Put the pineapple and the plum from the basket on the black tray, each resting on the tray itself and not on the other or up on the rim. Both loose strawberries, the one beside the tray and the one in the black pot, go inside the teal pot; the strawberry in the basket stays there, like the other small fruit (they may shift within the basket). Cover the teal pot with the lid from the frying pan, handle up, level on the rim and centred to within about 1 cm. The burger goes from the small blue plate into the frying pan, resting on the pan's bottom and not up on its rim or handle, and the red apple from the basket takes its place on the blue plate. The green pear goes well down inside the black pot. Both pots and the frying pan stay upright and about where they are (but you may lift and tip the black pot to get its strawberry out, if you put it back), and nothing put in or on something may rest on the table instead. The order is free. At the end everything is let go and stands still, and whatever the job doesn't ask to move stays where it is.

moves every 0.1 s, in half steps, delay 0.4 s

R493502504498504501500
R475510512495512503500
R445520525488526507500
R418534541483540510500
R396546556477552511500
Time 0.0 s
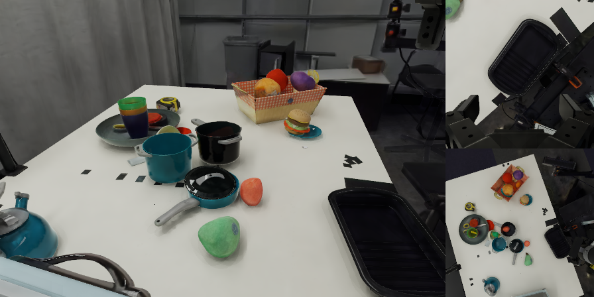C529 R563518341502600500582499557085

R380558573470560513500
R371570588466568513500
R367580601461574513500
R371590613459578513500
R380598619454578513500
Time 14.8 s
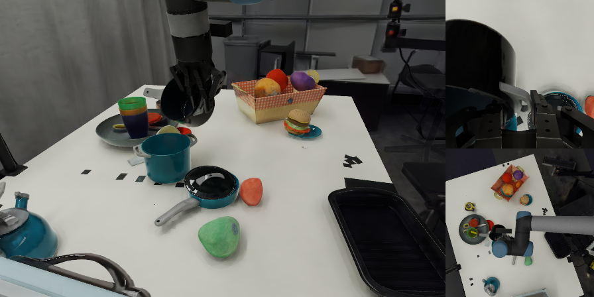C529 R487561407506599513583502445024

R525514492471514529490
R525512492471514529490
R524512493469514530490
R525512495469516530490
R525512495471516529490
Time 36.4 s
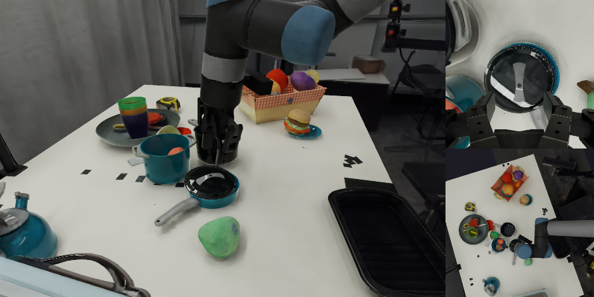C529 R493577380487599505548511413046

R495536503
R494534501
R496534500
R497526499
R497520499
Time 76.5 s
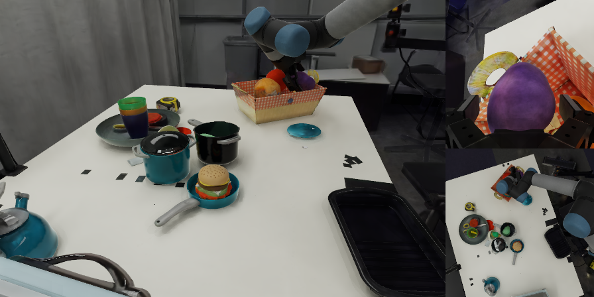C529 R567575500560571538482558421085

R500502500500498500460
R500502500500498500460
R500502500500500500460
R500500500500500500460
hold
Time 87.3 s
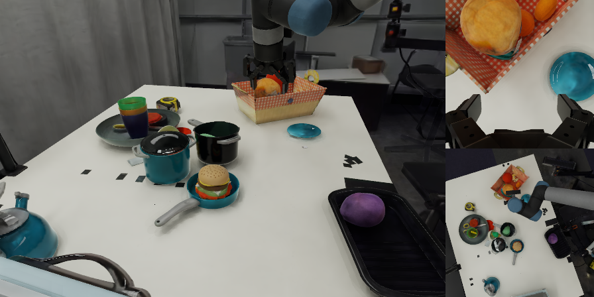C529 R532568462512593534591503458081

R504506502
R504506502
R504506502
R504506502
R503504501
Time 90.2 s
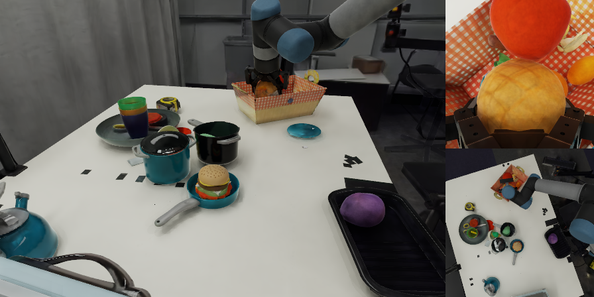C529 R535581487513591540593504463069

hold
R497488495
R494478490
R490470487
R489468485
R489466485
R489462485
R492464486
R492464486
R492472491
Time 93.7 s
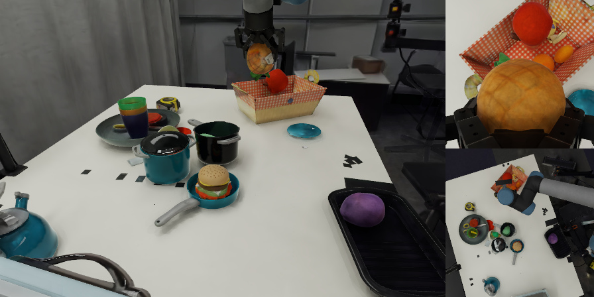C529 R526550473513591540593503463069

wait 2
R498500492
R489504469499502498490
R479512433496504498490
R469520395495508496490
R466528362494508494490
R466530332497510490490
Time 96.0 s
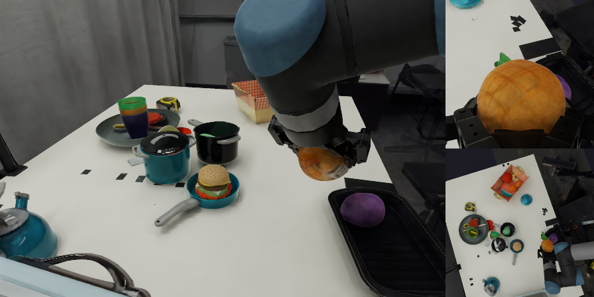C529 R543564352541574553583494444069

R576506460517494502490
R558506473514496501490
R537504483507496500490
R518504494
R509504499
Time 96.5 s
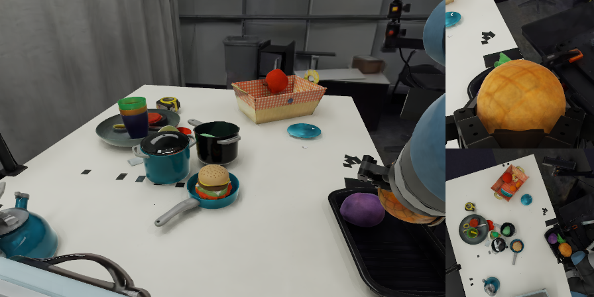C529 R565565333539562568585504447069

R505504501
R504504500
R504504500
R504504500
hold
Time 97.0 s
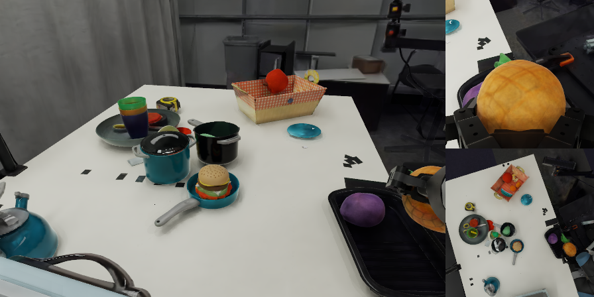C529 R571565330537559572586507450069

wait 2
R500512500
R500524500
R500534500
R501534502
R500534500
R500534500
R500534500
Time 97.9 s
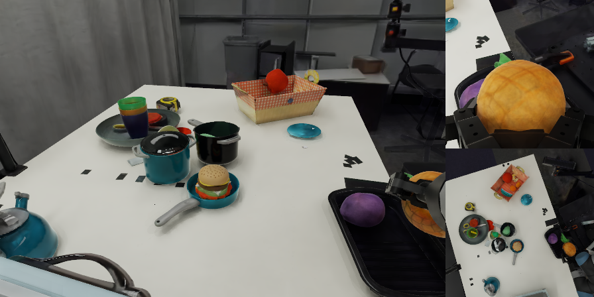C529 R571568330537559572586507450069

R500532500
R500532500
R500532500
R501534502
R500534500
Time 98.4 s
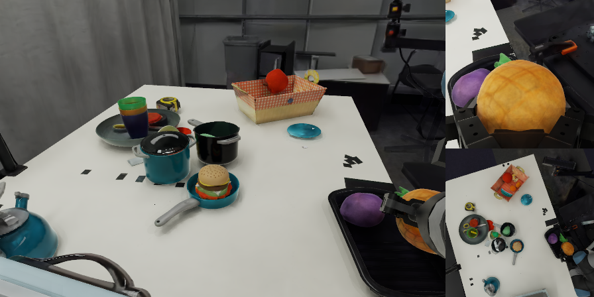C529 R571576330537559572586507450069

R500534500
R500534500
R500534500
R500532500
R500524500
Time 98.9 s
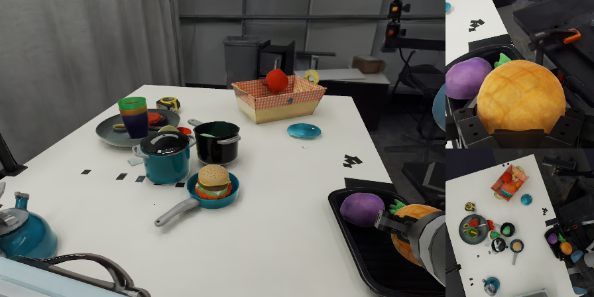C529 R571583330537559572586507450069

R500518500
R500510500500500500515
R500506500500500500515
R500500500500500500515
R500500500500500500510
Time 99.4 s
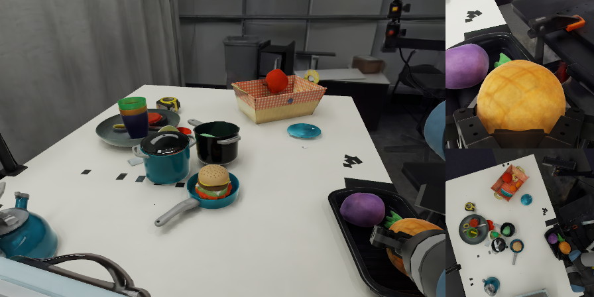C529 R571589330537559572586507450069

hold
hold
hold
hold
hold
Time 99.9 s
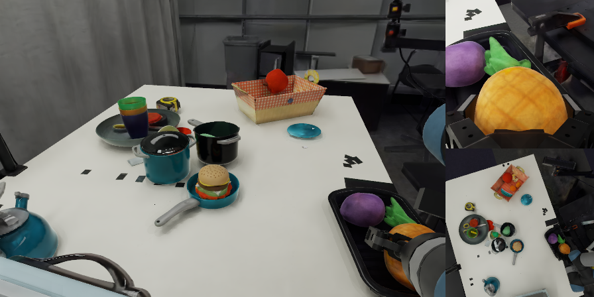C529 R571590330537559572586507450084

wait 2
R496490493
R494482485
R489474481
R489474481
R486474480
R488474479
R487476482
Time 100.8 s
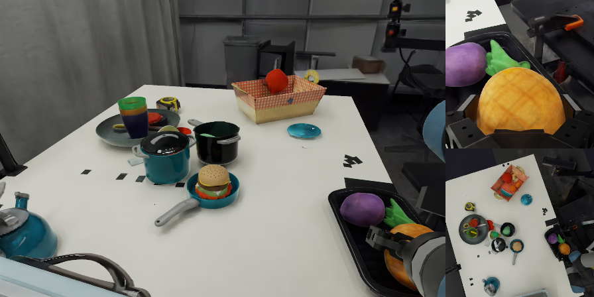C529 R571589329538559572586507450085

R487476482
R486474480
R487472478
R488472479
R486474480
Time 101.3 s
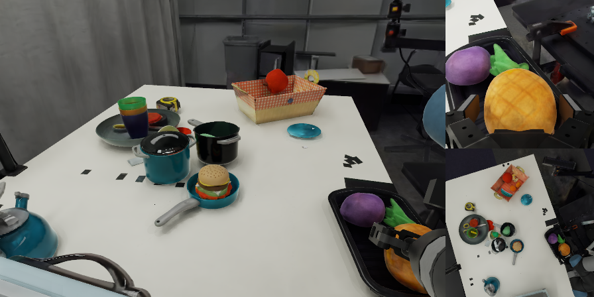C529 R569583325538559572586506450085

R486472480
R487476482
R493484488
R494494494
R496496498
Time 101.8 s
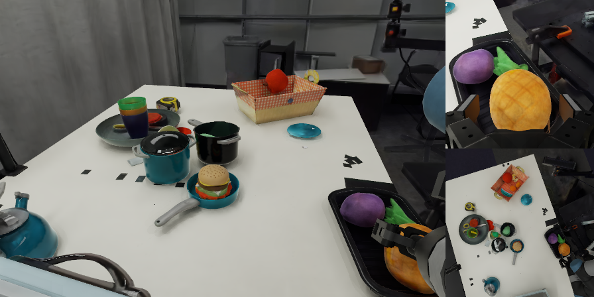C529 R567578320538559572586506450085

R496498498
R497498499
R496498498
hold
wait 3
R490500506501504502500
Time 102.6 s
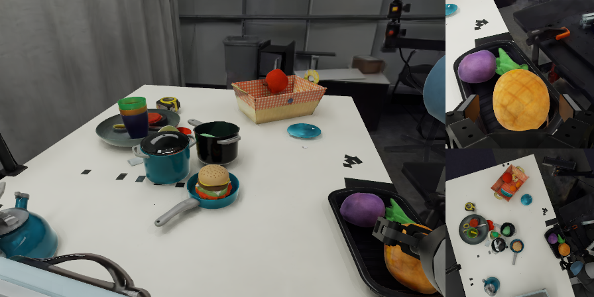C529 R566575319537559572586507450085

R461500521499510505500
R418498546497520511500
R376496577495530519500
R345494619495540526500
R328494669495548531500
R325492723499552533500
R339490775502556536500
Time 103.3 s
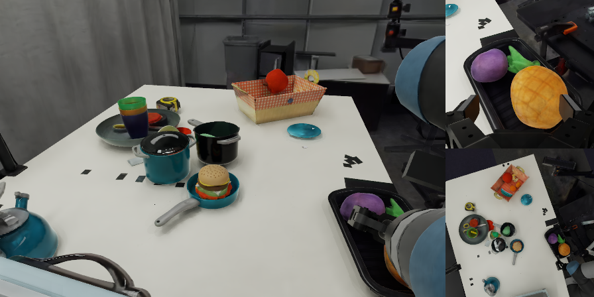C529 R556575323540561568581510443085

R405494693503536524500
R429492718503538524500
R449488769507544528500
R457490743507540524500
R493488752509538523500
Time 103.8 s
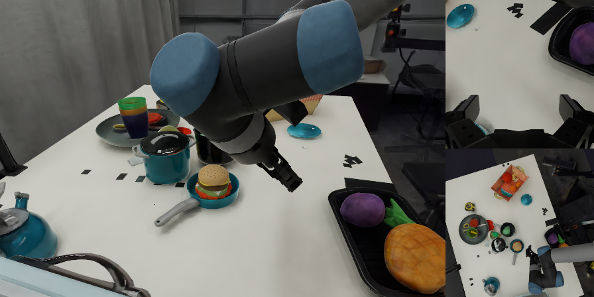C529 R520572368545573551550527418085

R526486782511540523500
R526486754510536522500
R557488735513532518500
R583486739514534520500
R576488713512530516500
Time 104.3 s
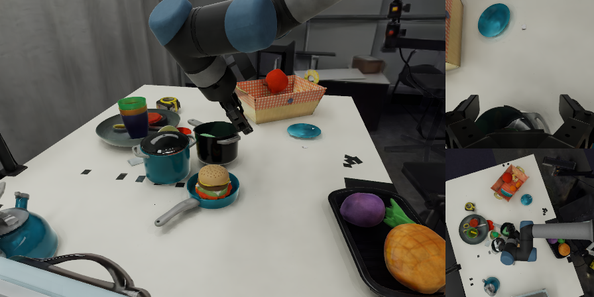C529 R511569419544579542519538409085

R587492679510526513500
R591492660511522510500
R612488682514526512500
R577496610509516507500
R538502549504508502500
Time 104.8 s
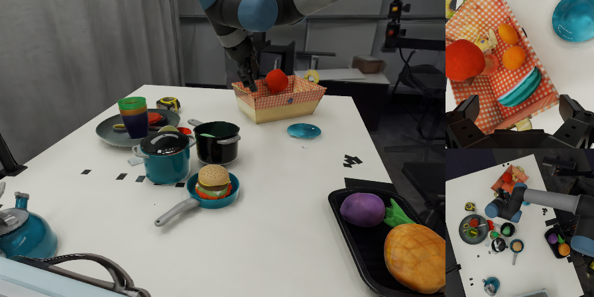C529 R524565473542582539488547413085

R510506513
R503506501
R503506501
R503506501
R503506501
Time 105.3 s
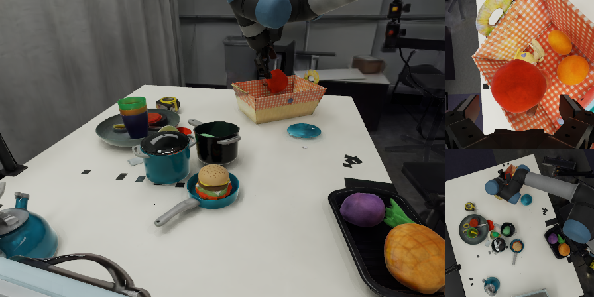C529 R540563499542582539474552419085

R503504501
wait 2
R506512506
R511522510
R514528512
R516530511
R516530511
R512526509
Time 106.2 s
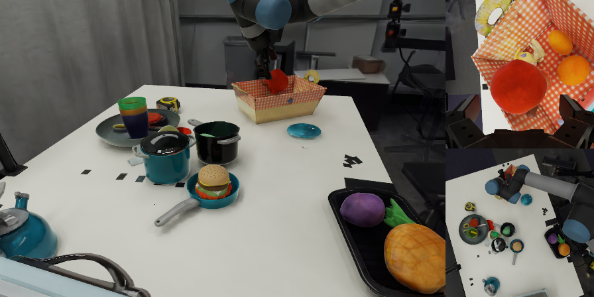C529 R540564500542582539474552419085

R511524510
R513526511
R514530512
R513528511
R511526510
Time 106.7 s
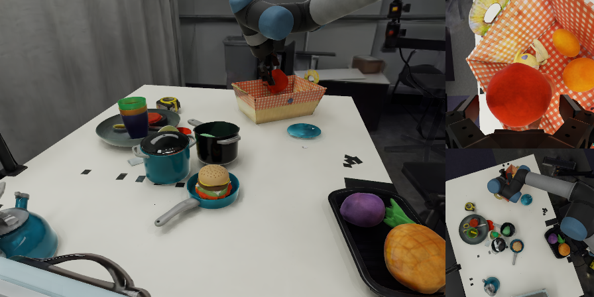C529 R544570502543582539474552419085

R511522507
R509518507
R506516503
R505514504
R504508502500500500460
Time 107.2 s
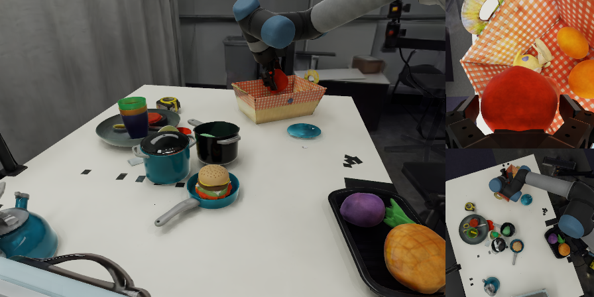C529 R546575505543582539474552419085

R501504502500500500460
R500500500500500500460
R500500500498500501460
R500500500498500501460
R500500500500500500460
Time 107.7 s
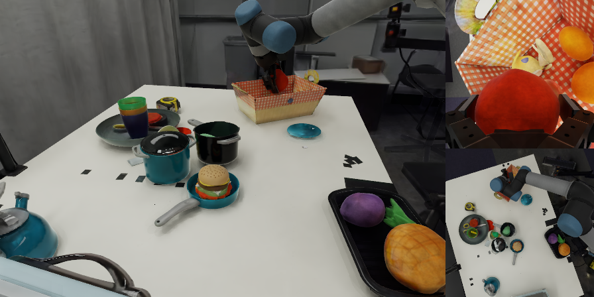C529 R548578506543582539474552419077

hold
hold
hold
hold
R494490494
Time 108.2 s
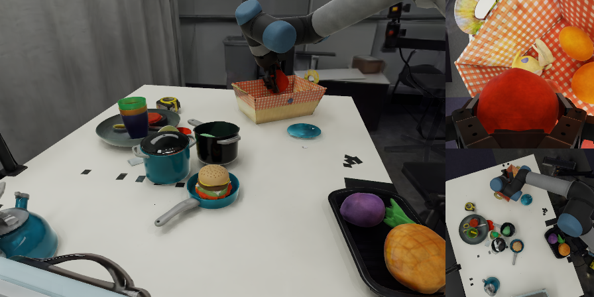C529 R548578506543582539474552419072

R490478492
R487468489
R488464491
R487462489
R490472494
R495480499
R497488502
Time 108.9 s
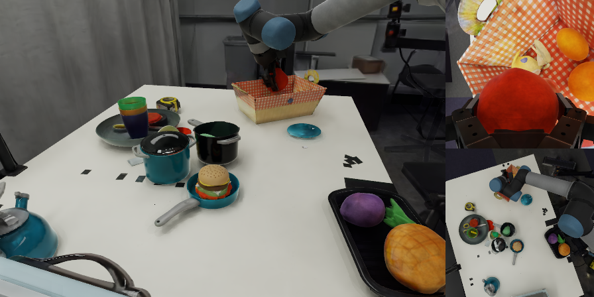C529 R547575505543582538474552418072

R498490501
R498490501
R499490503
R498492501
R498494501
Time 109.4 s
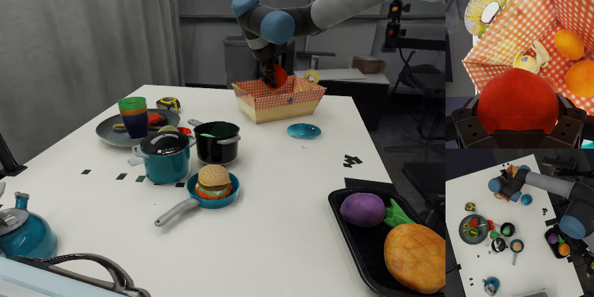C529 R545572504543582538474552418072

hold
hold
hold
R503494489498498501490
R511480456493496500490
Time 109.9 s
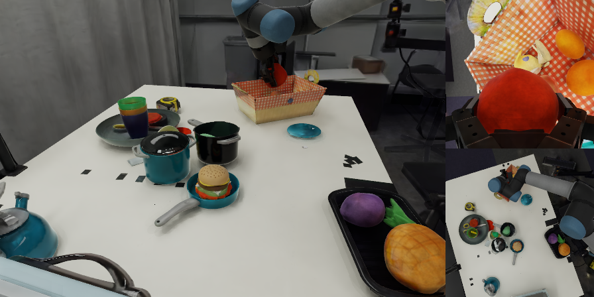C529 R545571504543582539474552419072

R525464409487492498490
R540454363484490496490
R552452332481486495490
R560458318478486494490
R562468325479486496490
R555482349484490496490
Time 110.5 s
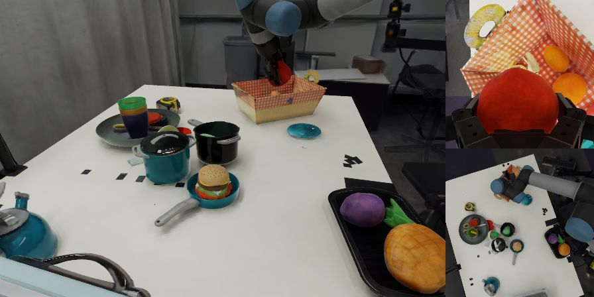C529 R548567494542583536477548416072

R538492399489494497490
R518500452495496499490
R504504486
R500506496
R501504497
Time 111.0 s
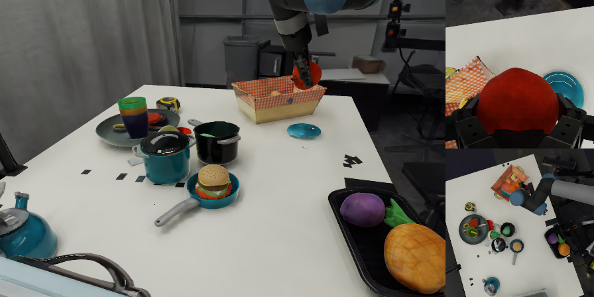C529 R561559457542586528487536408072

R501504497
R501504497
R501504497
hold
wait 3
R500512500
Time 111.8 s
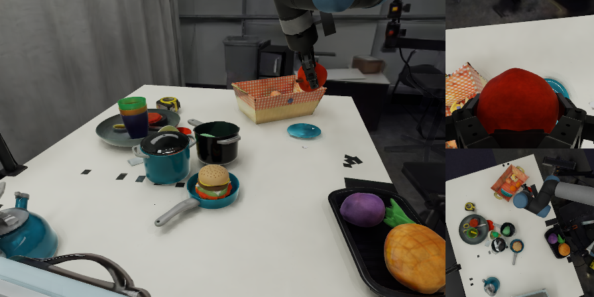C529 R562559454542587527488535407072

R500524500
R500534500
R500536500
R500538500
R500538500
R500534500
R500534500
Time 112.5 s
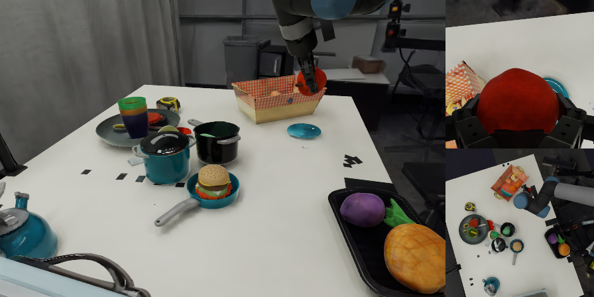C529 R562562454542587527488535407072

R500536500
R502540499
R502540499
R502540499
R500538500
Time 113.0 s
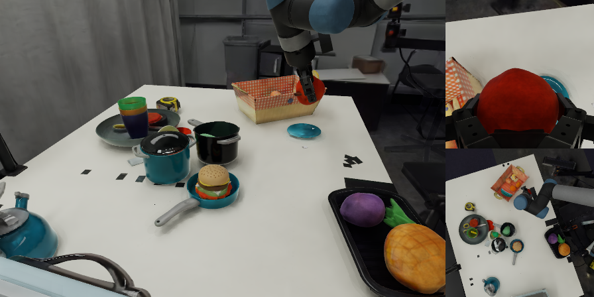C529 R562569454542587527488535407072

R500534500
R502534499
R502536499
R502540499
R500540500
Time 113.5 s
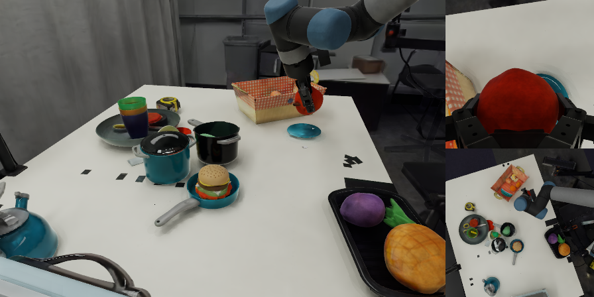C529 R562577454542587528488535407072

R502540499
R502538499
R501534497
R502528499
R502522499
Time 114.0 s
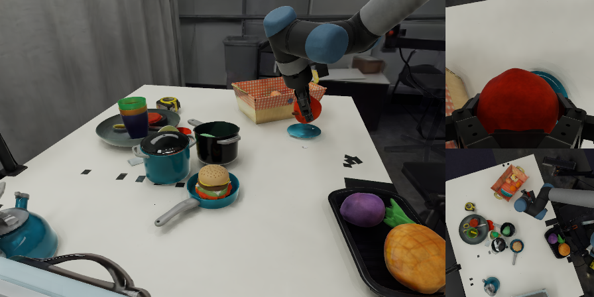C529 R562584454542587528488535407072

R502516499499502498514
R500510500499502498513
R500506500500500500513
R500504500500500500507
hold
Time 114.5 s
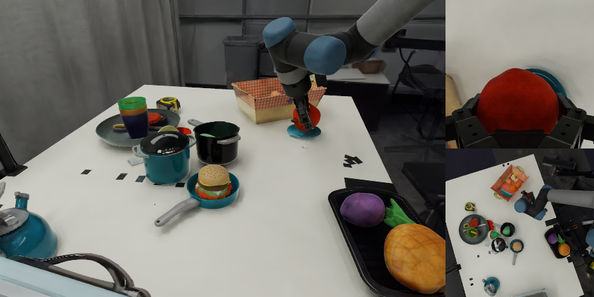C529 R562589454542587527488535407072

hold
hold
hold
hold
hold
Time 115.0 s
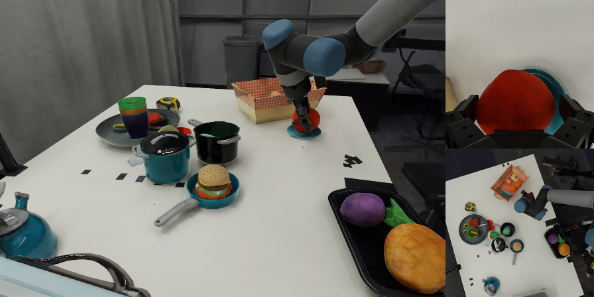C529 R562590453542586527487535407084

hold
R497488499
R494476497
R491466496
R491464496
R491464496
R492462495
R491462496
R494466497
R492466498
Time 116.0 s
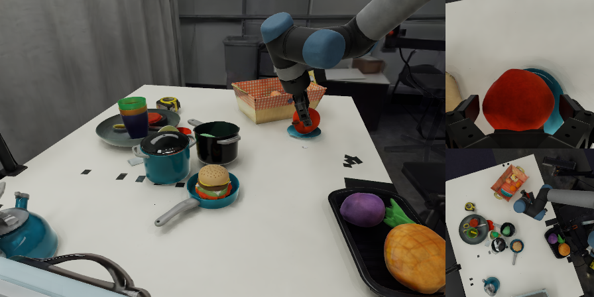C529 R561585453543586527488535407084

R494466497
R491462496
R491462496
R490460494
R491460496
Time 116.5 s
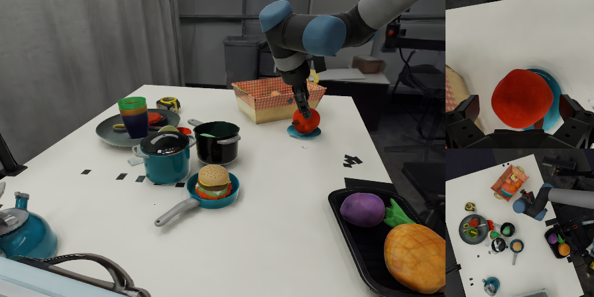C529 R560579452543586527488535407084

R492460495
R494466497
R495478496
R497488499
R498492501
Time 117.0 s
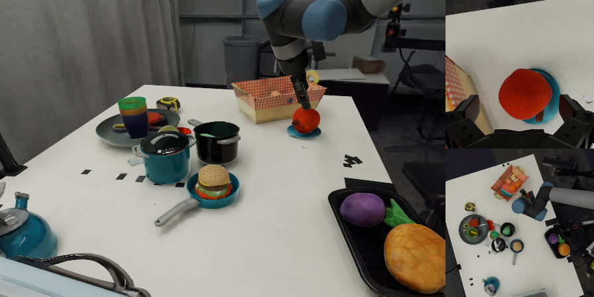C529 R558572451543586527488535407084

R498494501
R500494500
R499494498
R500496500
hold
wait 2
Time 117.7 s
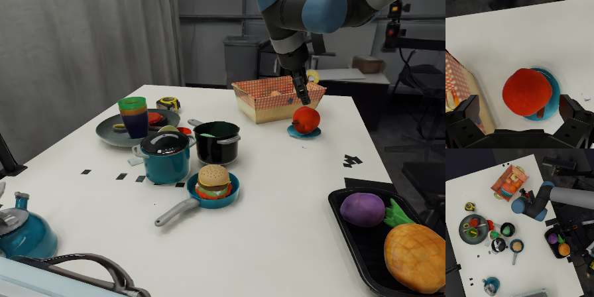C529 R557569450543586527488535407084

hold
hold
hold
hold
hold
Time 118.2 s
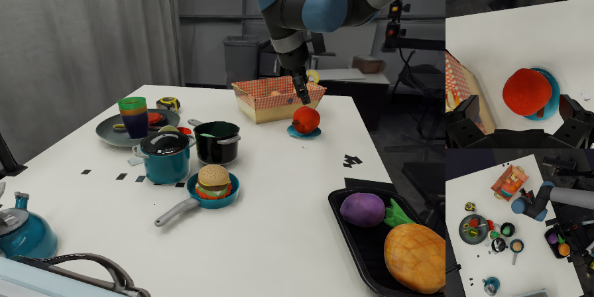C529 R557568450543586527488535407084

hold
hold
hold
hold
hold
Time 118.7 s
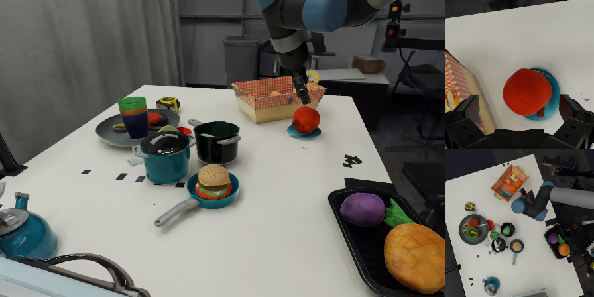C529 R557568450543586527488535407084

done
